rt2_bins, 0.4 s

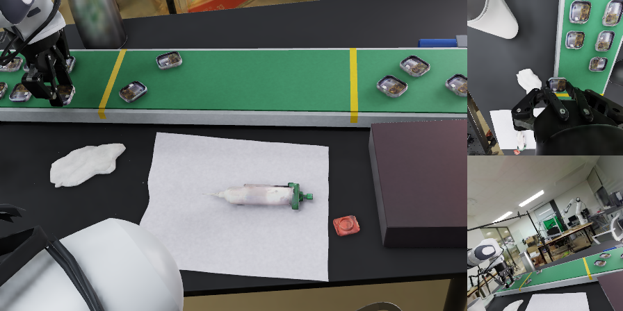R 561 239 100, 2 2 -100, 100 -2 2, 46. Camera -123 -204 748, 63 14 -76, 9 -99 -11

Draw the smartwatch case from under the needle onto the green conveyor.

0 145 147 123 127 127 128 238
